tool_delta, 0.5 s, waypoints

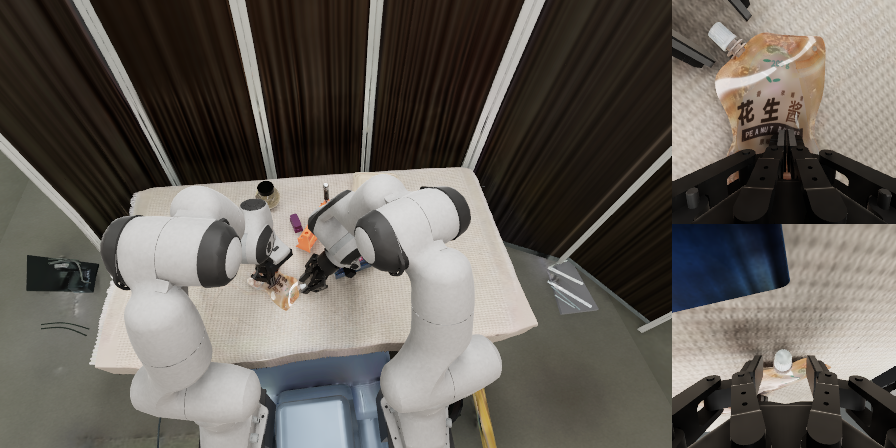R -109 1134 540, -65 71 -27, 23 -15 -96, 40. L -224 1125 551, 2 98 -21, -59 -16 -79, 1. Camera 1158, 0 82 57, 100 1 0

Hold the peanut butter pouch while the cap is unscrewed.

R499498501501499499460 L499496505500500500499
